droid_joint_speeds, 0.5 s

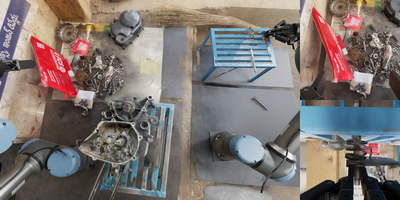R joints -124 -153 -41 -145 149 -344, 602 -701 288, 9 98 -17, -100 9 -1, 12. L joints 71 -127 112 -103 -82 -16, 372 451 587, 48 -2 -88, -3 -100 1, 88. Camera 85 -2 1119, 22 1 -98, -8 -100 -2

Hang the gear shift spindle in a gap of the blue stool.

[0.00, 0.00, -0.01, 0.01, 0.00, 0.01, 1.00, 0.00, 0.00, 0.00, 0.00, 0.00, 0.00, 0.00]
